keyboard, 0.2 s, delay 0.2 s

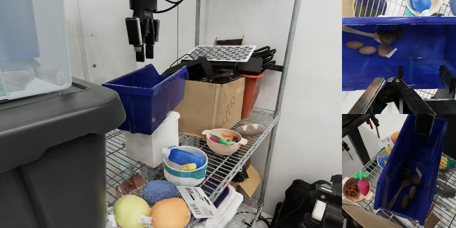R -71 54 572, -2 100 4, -32 3 -95, 56. Camera 380, 0 36 93, 100 1 0

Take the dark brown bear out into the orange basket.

> d10 f32 w23 i1 e5 j2
